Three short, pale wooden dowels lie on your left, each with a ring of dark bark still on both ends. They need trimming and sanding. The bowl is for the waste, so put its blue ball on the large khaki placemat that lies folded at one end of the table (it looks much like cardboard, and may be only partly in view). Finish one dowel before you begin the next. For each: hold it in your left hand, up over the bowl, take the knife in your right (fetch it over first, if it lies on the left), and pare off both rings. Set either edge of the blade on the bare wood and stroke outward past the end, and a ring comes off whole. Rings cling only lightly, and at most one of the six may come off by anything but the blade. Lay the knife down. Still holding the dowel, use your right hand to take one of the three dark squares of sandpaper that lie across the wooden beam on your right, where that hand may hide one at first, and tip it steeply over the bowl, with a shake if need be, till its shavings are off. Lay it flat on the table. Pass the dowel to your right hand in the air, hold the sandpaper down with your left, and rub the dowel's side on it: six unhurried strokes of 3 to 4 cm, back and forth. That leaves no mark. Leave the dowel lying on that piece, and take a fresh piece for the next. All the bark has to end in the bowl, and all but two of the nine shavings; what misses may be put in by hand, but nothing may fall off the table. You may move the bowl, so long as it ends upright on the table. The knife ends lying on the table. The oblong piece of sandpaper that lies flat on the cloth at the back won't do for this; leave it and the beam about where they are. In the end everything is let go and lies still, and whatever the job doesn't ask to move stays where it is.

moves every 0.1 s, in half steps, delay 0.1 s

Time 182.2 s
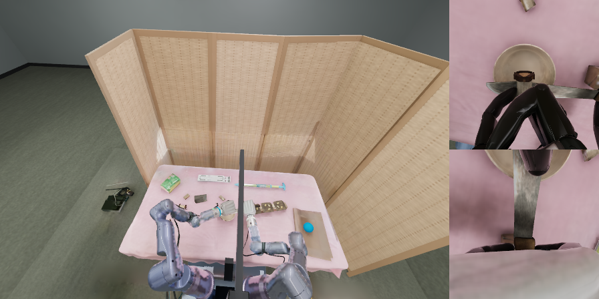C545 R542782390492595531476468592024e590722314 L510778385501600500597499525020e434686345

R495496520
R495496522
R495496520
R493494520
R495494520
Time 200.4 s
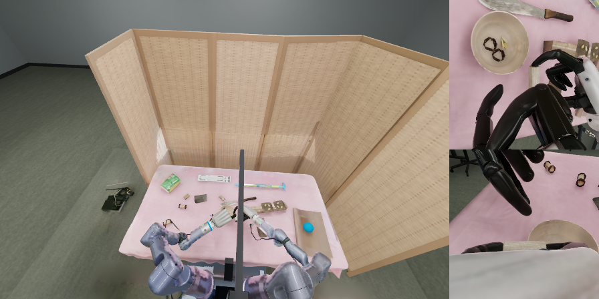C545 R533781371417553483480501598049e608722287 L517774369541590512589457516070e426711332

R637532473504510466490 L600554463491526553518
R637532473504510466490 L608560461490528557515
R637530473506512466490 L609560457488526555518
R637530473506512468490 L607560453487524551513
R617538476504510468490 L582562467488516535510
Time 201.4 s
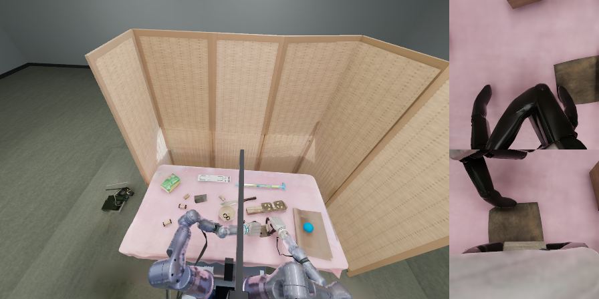C545 R577798363446584498496500600049e611721265 L549798359489599501599511492096e461706341

hold
hold
hold
R500506498 L500504500
R500510498 L500508500
R500510498 L500510500
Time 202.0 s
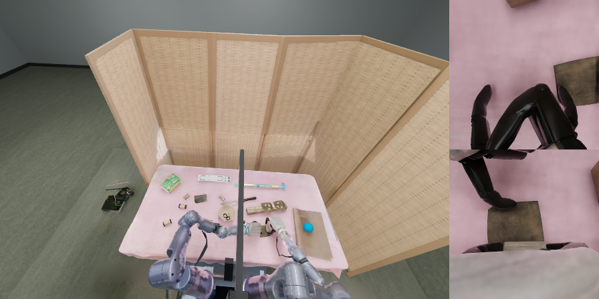C545 R577799363447585498495500600049e610722265 L549799359490599501599510492097e461708341

R500508500 L500510500
R500506500 L500508500
R500506498 L498506498
R500506498 L496506498
R500506498 L496506498
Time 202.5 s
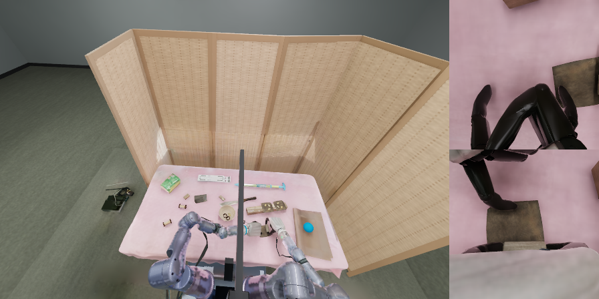C545 R577800363447585498495499600049e609723264 L550799360490600501599510492097e461709340

R500506498 L496506498
R500506498 L496506498
R500506498 L496506498
R500506498 L496506498
R500506498 L496506498
R500506498 L496506498
R500506498 L496506498
R500506498 L496506498
R500506498 L496506498
R500502498 L496504498
R500498498 L496502498
R492500497 L496504498
R482500493e511490513 L496504498
R473502492e511490513 L498504498
R471502492 L498504498
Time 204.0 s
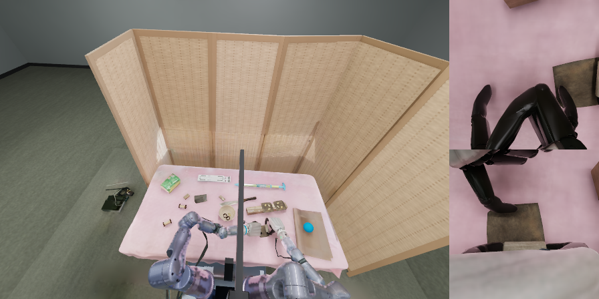C545 R575799362448585499496499600049e610722266 L550799360490600501599510492097e461709340

R469502492
R465502490
R467502490
R469502490
R488502495
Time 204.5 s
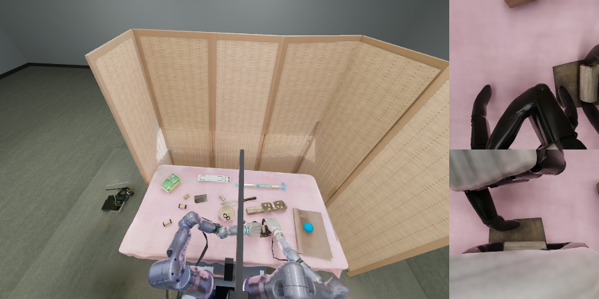C545 R569800361448585498496499600049e611721268 L550800360490600501599510492097e461709340

R506502498
R520502501
R526502504
R528502504 Le508492503
R528502504 Le508490503
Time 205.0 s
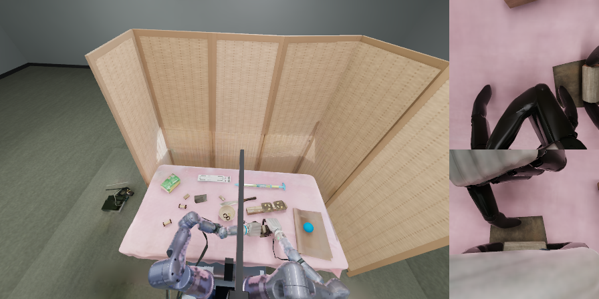C545 R573800361447585498495499600049e611721267 L550800360490600500599510493097e461709340

R528502504
R528500504
R510502499
R488502495
R473502492
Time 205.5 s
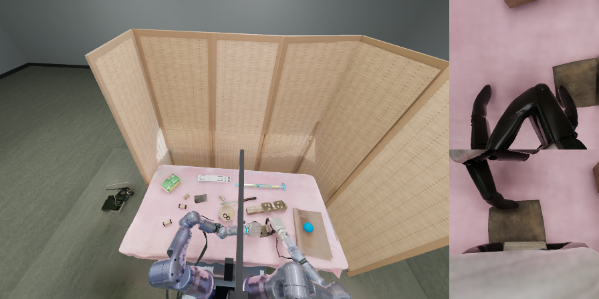C545 R577799362448585499496499600049e610722265 L550800360490600501599510493097e462708341

R467502490
R469502492
R469502492
R465502490
R457502489
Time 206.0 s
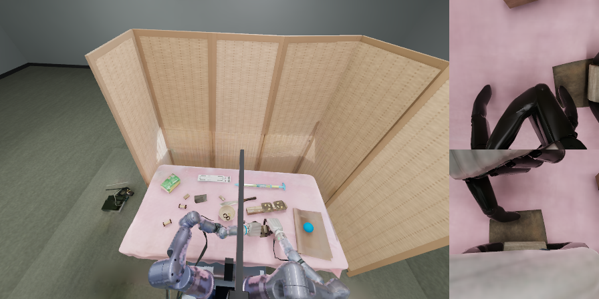C545 R570800361448585499496499600049e611721267 L550800360490600501599510493097e462708341

R484502495
R508502499
R520502503
R526502502 Le508492503
R528502504 Le508490503
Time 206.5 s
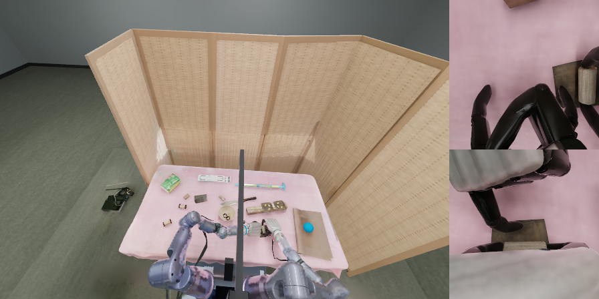C545 R572800361447585498495499600049e611721266 L550800360490600501599510493097e463707341

R528502504
R528500504
R528500502
R508502499
R484502495e507494510
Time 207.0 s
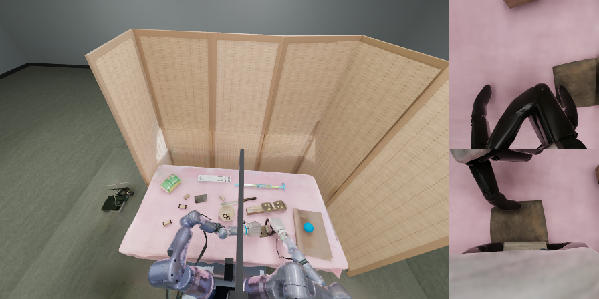C545 R577800362447585499496499600049e610721265 L550800360490600501599510493097e463707341

R472502494e509492515
R467502492
R469502492
R469502490
R467502490
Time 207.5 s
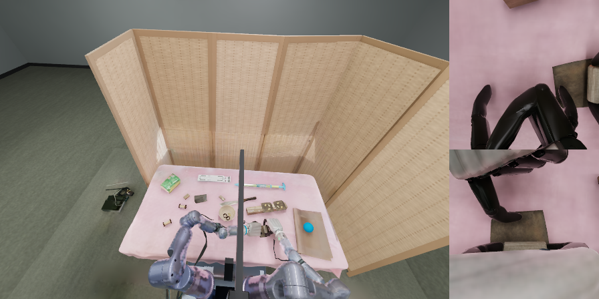C545 R572800361448585499496499600049e611721267 L550800360490600501599510493097e463707341

R463502488
R488502495
R506500500
R522500503
R528500504
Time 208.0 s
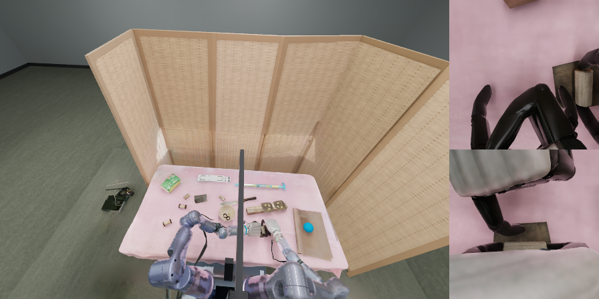C545 R571800360447585498495500600049e611721267 L550800360490600501599510493097e464706341

R526502504 Le508492501
R524502504 Le508490501
R522500503
R528500502
R516504503
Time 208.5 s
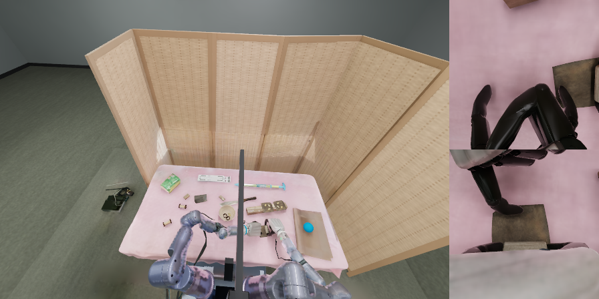C545 R578800361447585498495499600049e610721265 L550800360490600501599510493097e465706341

R504506502e496504500
R500506498e500500504
R500506498
R500504498
R500504498
